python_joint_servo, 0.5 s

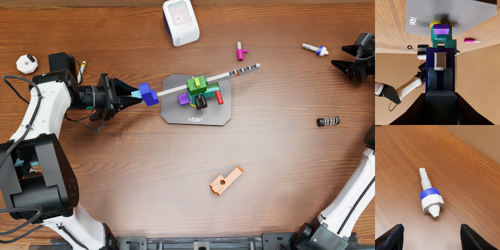R joints -34 154 128 -48 -60 -81, 539 -436 43, 61 63 -47, 76 -63 15, 51. L joints 11 109 75 -52 63 -95, 378 168 141, 19 -87 -45, 98 22 0, 21. Camera 49 44 896, 31 -1 -95, -2 -100 0
right.servo_j([-0.602, 2.689, 2.239, -0.844, -1.056, -1.422])
right.gripper.move(0.051)
left.servo_j([0.199, 1.909, 1.310, -0.902, 1.106, -1.663])
left.gripper.move(0.021)

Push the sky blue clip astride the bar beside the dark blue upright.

right.gripper.move(0.052)
left.servo_j([0.195, 1.926, 1.302, -0.877, 1.092, -1.660])
left.gripper.move(0.000)
